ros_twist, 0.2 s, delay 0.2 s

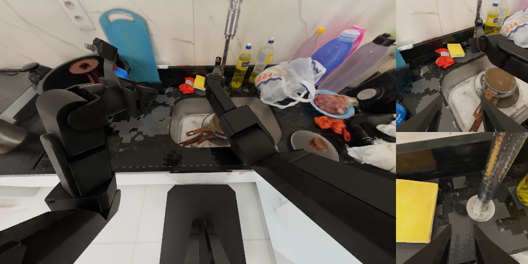R 778 -74 63, 78 -14 -61, -20 -98 -2, 25. L 481 165 260, 80 -45 -40, -49 -87 -1, 45. Base. Camera 217 23 477, 50 0 -87, -1 -100 -1

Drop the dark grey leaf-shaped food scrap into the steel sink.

right_twist: {linear: {x: 0.004, y: 0.011, z: -0.033}, angular: {x: -0.03, y: 0.08, z: -0.01}}
right_gripper: {position: 0.024}
left_twist: {linear: {x: 0.000, y: 0.000, z: 0.000}, angular: {x: 0.00, y: 0.00, z: 0.00}}
left_gripper: {position: 0.045}
cmd_vel: {linear: {x: 0.000, y: 0.000}, angular: {z: 0.00}}
